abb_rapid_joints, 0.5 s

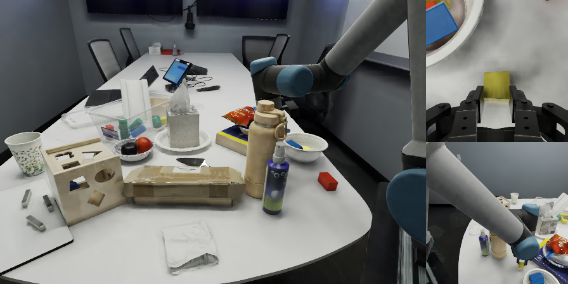R joints -212 -68 120 -132 -102 119, 435 -176 48, -24 -9 -97, -49 87 4, 25. Camera 192 551 437, 51 -75 -43, -82 -57 2
MoveAbsJ [-212.2,-68.3,119.8,-132.4,-101.9,119.1], vmax, fine, tool0;
g_MoveTo 25.2;

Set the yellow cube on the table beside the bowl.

MoveAbsJ [-212.3,-68.1,120.2,-132.9,-101.9,119.2], vmax, fine, tool0;
g_MoveTo 42.1;
